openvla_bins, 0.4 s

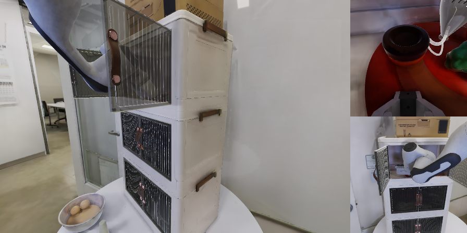R -103 -68 651, 52 71 48, 51 19 -84, 0. Camera 629, 1 -98 -20

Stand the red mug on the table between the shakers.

134 115 98 129 127 100 86
